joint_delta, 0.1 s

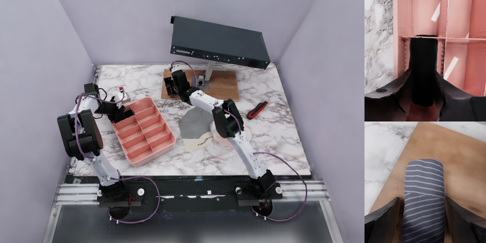R joints 36 152 124 0 13 6, 582 71 35, 83 31 -46, 36 -93 1, 69. L joints 16 104 69 -42 43 72, 367 327 68, 36 -60 -72, -86 -50 -1, 27. Camera -167 40 936, 49 -1 -87, -2 -100 0

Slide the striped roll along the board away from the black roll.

R500499495504500500489 L500505493492484498494
